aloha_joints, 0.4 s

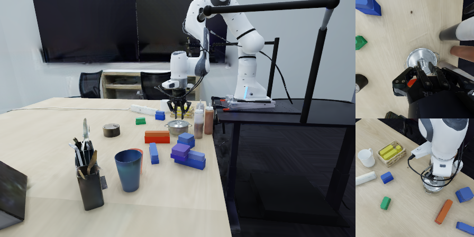R joints 6 35 24 -131 -41 158 -15, 403 293 94, -1 -2 -100, -98 18 1, 33. Camera 282 1336 430, 12 -94 -31, -99 -12 0
[0.106, 0.615, 0.424, -2.285, -0.718, 2.758, -0.266, 0.38]

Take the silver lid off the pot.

[0.156, 0.687, 0.368, -2.235, -0.757, 2.808, -0.231, 0.38]
